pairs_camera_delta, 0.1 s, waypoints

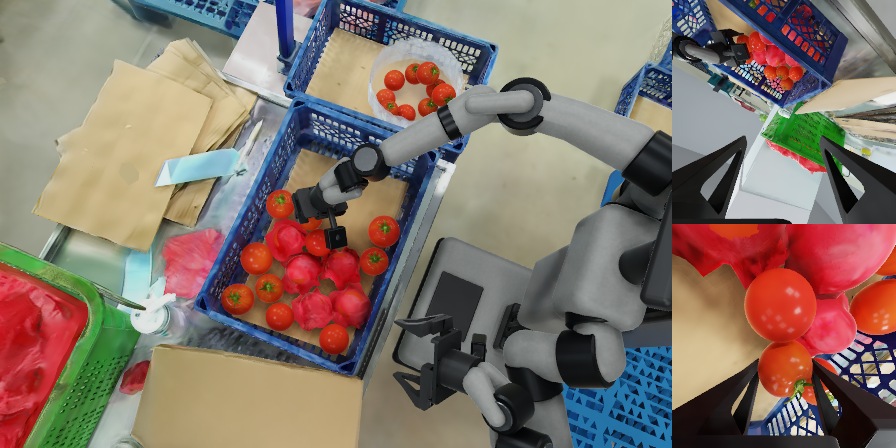R -58 -20 1208, -33 35 88, -89 20 -42, 59. L 106 204 873, -71 -14 69, -1 98 19, 89. Camera 1448, 0 -25 -97

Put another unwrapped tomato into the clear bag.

R: position x=+18 y=-34 z=-63 rotation rx=+0.5 ry=+0.0 rz=+0.2 grip=-3
